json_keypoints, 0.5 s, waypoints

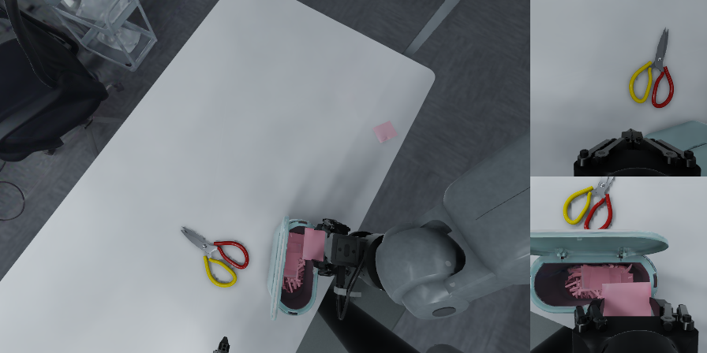R 322 -101 149, 18 10 -98, 52 -85 1, 67. L 357 163 178, 15 -23 -96, 31 -91 27, 0. Camera 436 -37 762, 12 -18 -98, -77 -63 2
{"right": {"points": [300.9, -112.4, 266.1, 299.6, -63.5, 148.3, 344.7, -137.6, 148.9]}, "left": {"points": [339.5, 190.4, 293.8, 360.3, 153.7, 181.0, 354.2, 172.0, 175.7]}}

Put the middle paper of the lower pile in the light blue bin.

{"right": {"points": [297.6, -61.0, 227.6, 299.3, -16.0, 110.1, 338.4, -81.2, 110.2]}, "left": {"points": [339.3, 190.5, 293.6, 360.2, 153.9, 180.8, 354.0, 172.1, 175.5]}}
